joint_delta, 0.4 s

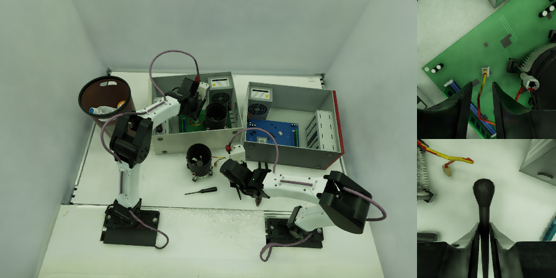R joints 62 80 36 -13 28 36, 190 -73 51, 64 20 -75, 31 -95 1, 12. L joints -23 118 88 -25 1 2, 457 106 71, 51 -24 -82, -43 -90 0, 25. Camera -170 11 990, 48 3 -88, 6 -100 0

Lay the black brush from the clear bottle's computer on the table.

R500513486526498500488 L500500500500500500501
